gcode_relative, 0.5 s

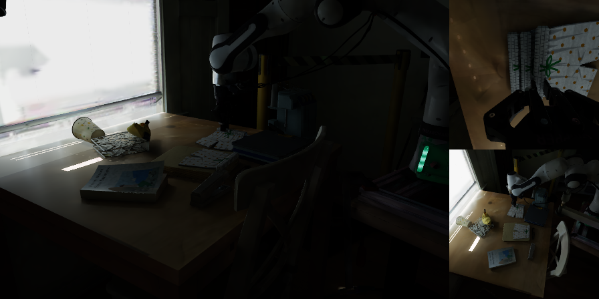R 696 218 44, -1 0 -100, -28 96 1, 19. Camera -438 1104 449, 75 -58 -33, -62 -79 0

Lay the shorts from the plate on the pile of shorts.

G91 G1 X-0.3 Y-0.1 Z0.3 A0.0 B0.0 C0.0 S0.0
